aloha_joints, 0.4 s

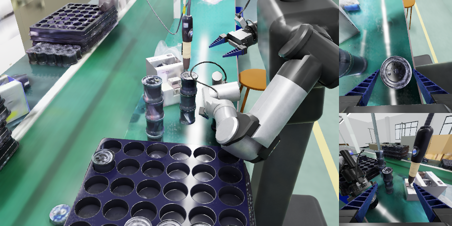R joints 26 -114 68 -135 118 79 65, 194 -288 271, 85 49 -18, 50 -86 0, 103. L joints -41 30 -69 -113 49 55 109, 173 -113 47, -11 -63 -76, -98 17 0, 99. Camera 295 987 838, 6 -82 -57, -100 -8 0
[-0.719, 0.529, -1.205, -1.969, 0.856, 0.968, 1.897, 0.95, 0.450, -1.992, 1.182, -2.352, 2.059, 1.377, 1.128, 1.00]

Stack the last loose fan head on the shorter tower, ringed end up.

[-0.711, 0.516, -1.214, -1.944, 0.843, 0.953, 1.905, 0.36, 0.450, -1.992, 1.182, -2.352, 2.059, 1.377, 1.128, 1.00]
